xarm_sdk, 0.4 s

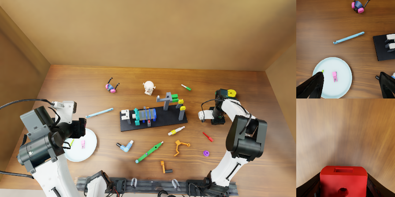R 358 -352 19, -1 -17 -99, 100 1 -1, 49. L 224 338 312, 63 6 -77, 3 -100 -4, 70. Camera 12 40 895, 49 1 -87, 3 -100 0
right.set_servo_cartesian([358.0, -351.7, 18.8, -179.4, 9.6, 90.8])
right.set_gripper_position(441)
left.set_servo_cartesian([223.5, 337.7, 311.9, -176.7, -39.2, -0.2])
left.set_gripper_position(627)

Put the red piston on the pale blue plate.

right.set_servo_cartesian([363.0, -352.7, 33.5, -181.0, 10.1, 90.5])
right.set_gripper_position(329)
left.set_servo_cartesian([228.1, 332.1, 316.4, -177.0, -40.1, -1.0])
